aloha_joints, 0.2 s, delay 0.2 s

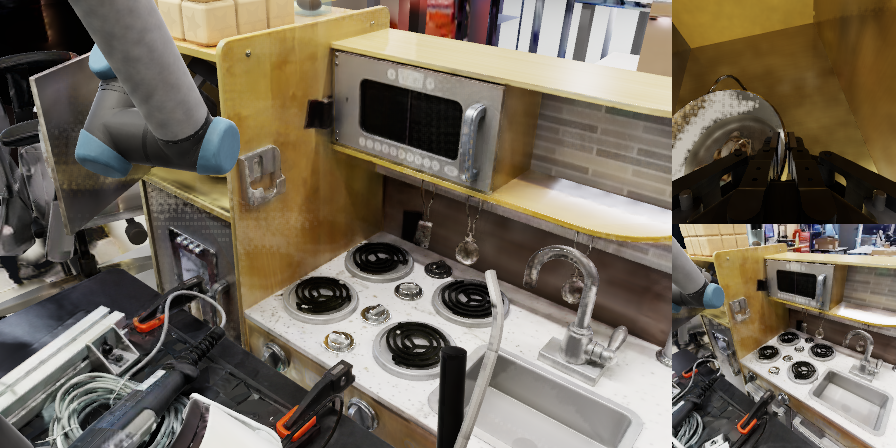R joints -156 -53 113 -193 -107 28, 598 340 243, 71 0 -70, -12 -99 -13, 7. Camera -23 -475 656, 63 60 -49, 69 -73 0
[-2.715, -0.932, 1.974, -3.365, -1.867, 0.480, 0.08]

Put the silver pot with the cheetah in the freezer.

[-2.718, -0.924, 1.972, -3.376, -1.870, 0.476, 0.38]
